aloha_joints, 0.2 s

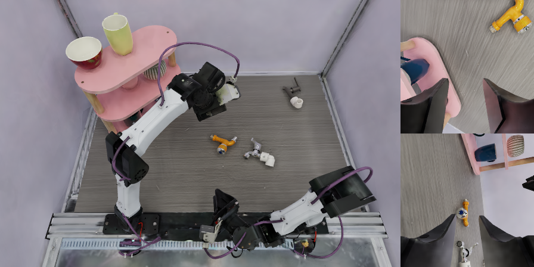R joints 109 83 20 42 63 -53, 65 -4 133, 69 70 -17, 34 -11 94, 31. L joints -42 109 118 -67 -6 32, 351 37 253, 45 -27 -85, -87 -34 -35, 46. Camera -198 32 991, 52 2 -86, 0 -100 -2
[-0.731, 1.899, 2.055, -1.171, -0.101, 0.567, 0.52, 1.905, 1.448, 0.349, 0.732, 1.093, -0.930, 0.36]

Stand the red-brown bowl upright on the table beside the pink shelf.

[-0.643, 1.795, 2.023, -1.201, -0.068, 0.523, 0.51, 1.905, 1.448, 0.349, 0.732, 1.093, -0.930, 0.37]
